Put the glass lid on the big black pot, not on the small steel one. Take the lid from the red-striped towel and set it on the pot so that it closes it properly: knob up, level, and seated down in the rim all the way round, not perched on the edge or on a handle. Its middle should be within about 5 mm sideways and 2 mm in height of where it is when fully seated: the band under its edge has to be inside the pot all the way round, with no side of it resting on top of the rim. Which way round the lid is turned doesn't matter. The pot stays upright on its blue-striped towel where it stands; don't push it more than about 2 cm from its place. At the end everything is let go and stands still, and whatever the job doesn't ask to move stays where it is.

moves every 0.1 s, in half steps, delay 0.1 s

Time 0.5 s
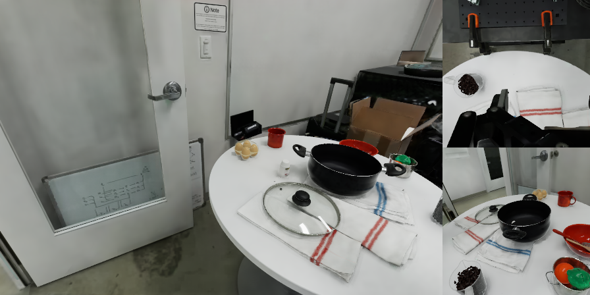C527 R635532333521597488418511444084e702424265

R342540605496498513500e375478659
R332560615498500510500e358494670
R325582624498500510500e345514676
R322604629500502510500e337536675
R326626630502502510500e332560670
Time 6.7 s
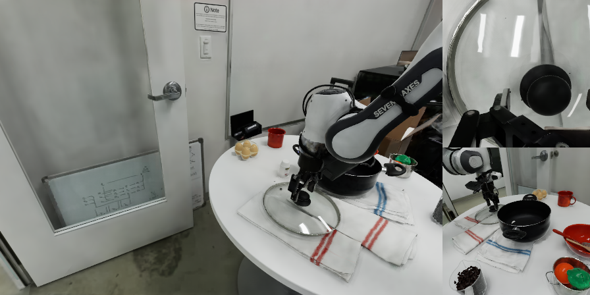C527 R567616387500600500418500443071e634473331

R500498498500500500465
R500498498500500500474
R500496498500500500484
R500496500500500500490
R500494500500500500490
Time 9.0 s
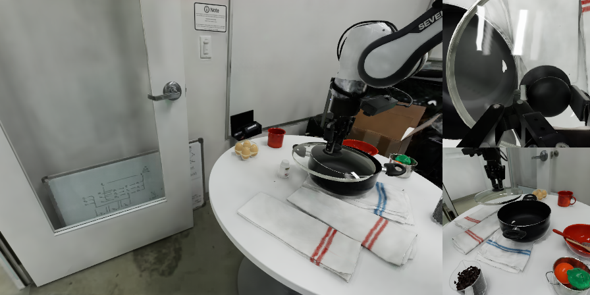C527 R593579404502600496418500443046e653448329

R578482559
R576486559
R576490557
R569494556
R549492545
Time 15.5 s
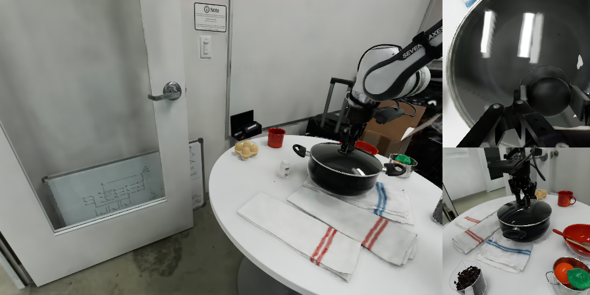C527 R618593427500600500418500443046e659457341

hold
hold
R500502500500500500538
R500500500500500500538
R500498500500500498537
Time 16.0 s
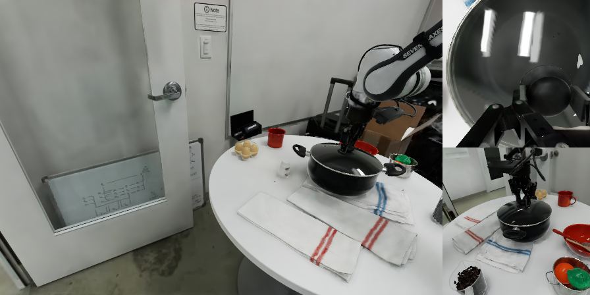C527 R617592428499600501418500443056e659457342

R503498495498500498528
R503486495498500498518
R503474495498500498510
R503440493
R505410491
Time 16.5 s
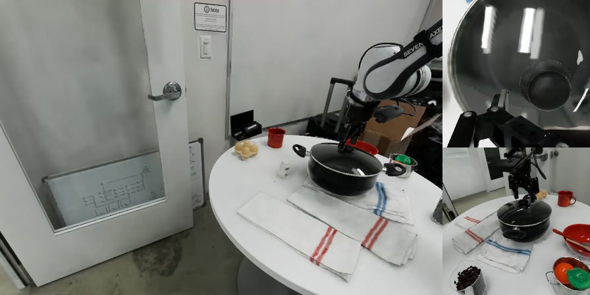C527 R617590429498600502418500443084e660455340

R508382485495500497500
R511366480495500495500
R515400477493500495500
R518442475493500493500
R521482477493500493500
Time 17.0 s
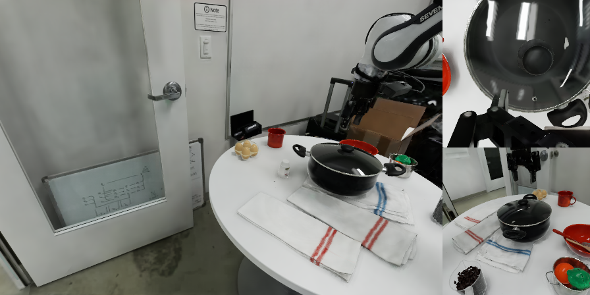C527 R615569430497600503418499443084e663448335

R519506479495500493500
R517512481495500493500
R516508485495500493500
R513502492497500492500
R510498496499500494500
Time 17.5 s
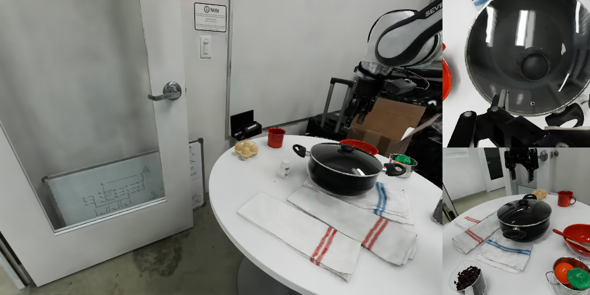C527 R617571427498600500418499443084e664446334

R504496499
R500496500
R498496500
R498496500
hold
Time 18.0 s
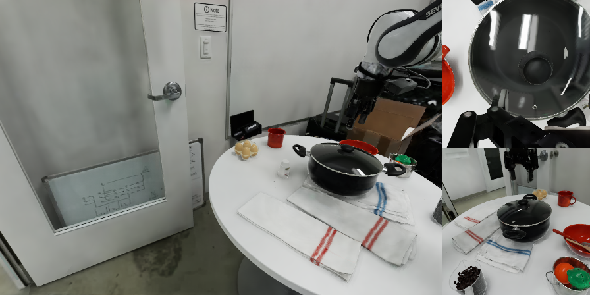C527 R618570427500600500418500443084e664446334

hold
hold
hold
hold
hold
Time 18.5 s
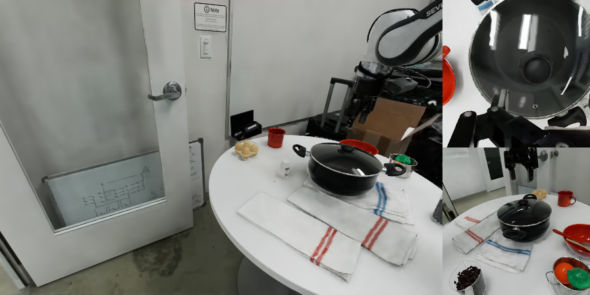C527 R618570427500600501418500443084e664446333

hold
hold
hold
hold
hold
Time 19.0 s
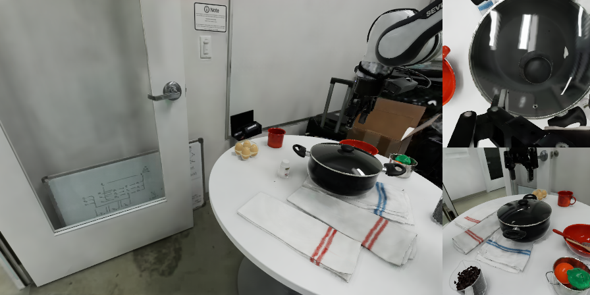C527 R618570427500600501418500443084e664446333

hold
hold
hold
hold
hold
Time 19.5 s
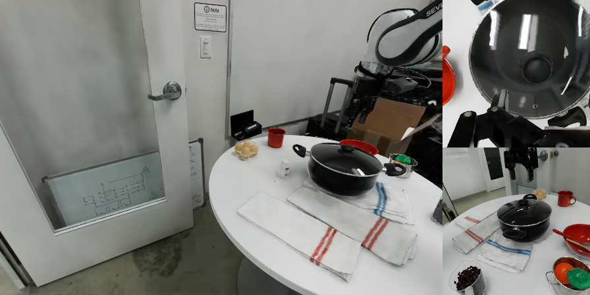C527 R618570427500600501418500443084e664446333

done
